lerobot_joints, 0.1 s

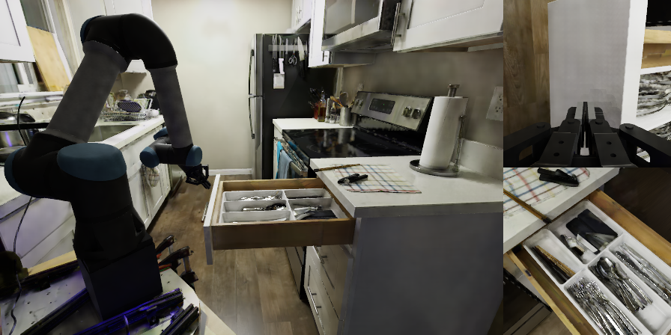R joints -151 -48 124 -178 -123 -22, 458 251 -72, 42 -39 -82, 60 -56 57, 1. Camera -123 -589 373, 68 65 -34, 69 -72 -1
{"j1.pos": -151.3, "j2.pos": -48.3, "j3.pos": 124.0, "j4.pos": -178.2, "j5.pos": -123.0, "j6.pos": -22.1, "grip.pos": 1}

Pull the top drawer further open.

{"j1.pos": -152.2, "j2.pos": -47.8, "j3.pos": 123.7, "j4.pos": -178.9, "j5.pos": -122.8, "j6.pos": -23.1, "grip.pos": 0}
